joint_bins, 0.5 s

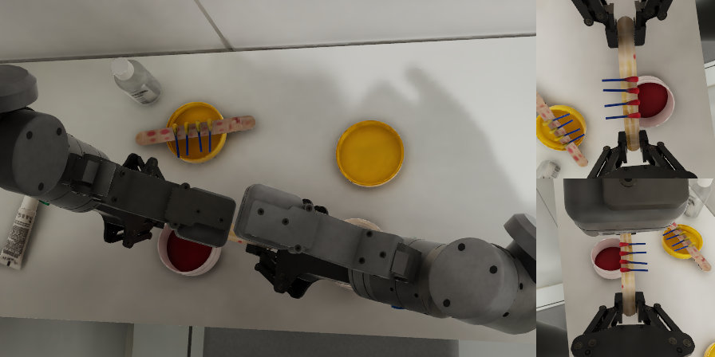R joints -16 53 -26 -125 17 20 34, 244 -32 53, 21 82 -54, 97 -25 0, 15. L joints -91 36 110 -122 -40 63 -38, 272 79 51, -2 -7 -100, -97 24 0, 15. Camera 154 -199 715, 22 23 -95, 4 -97 -23

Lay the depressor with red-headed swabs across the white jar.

129 120 118 124 120 135 122 37 115 137 145 118 117 119 141 40
